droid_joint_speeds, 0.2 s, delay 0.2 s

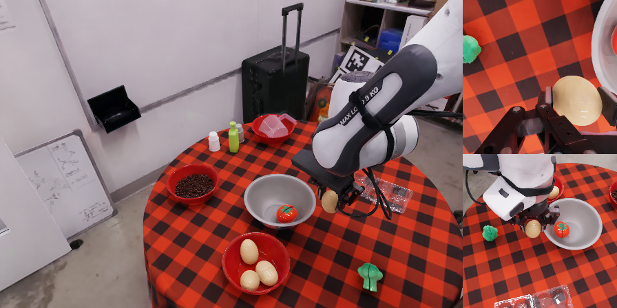R joints 22 32 -23 -128 28 156 72, 535 -34 123, 1 0 -100, 99 -10 1, 45. Camera 292 494 718, 59 -51 -62, -68 -73 -5

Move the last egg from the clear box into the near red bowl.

[0.20, 0.02, 0.00, 0.13, -0.08, -0.11, 0.22, 0.93]
